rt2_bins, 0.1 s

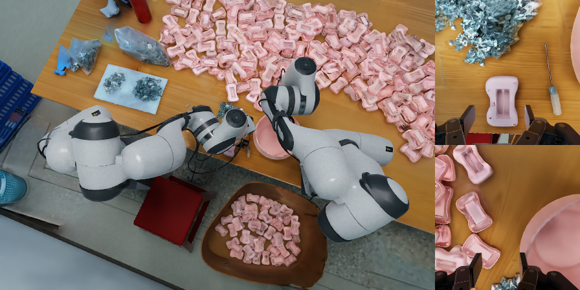R 231 -260 136, 4 2 -100, -99 -16 -5, 52. L 58 -66 51, -1 0 -100, -26 -97 0, 68. Camera -248 -21 1293, 24 1 -97, 5 -100 0

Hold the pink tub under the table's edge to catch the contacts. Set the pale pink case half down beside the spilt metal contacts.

0 125 128 128 128 128 122 106 128 128 128 128 128 128 61
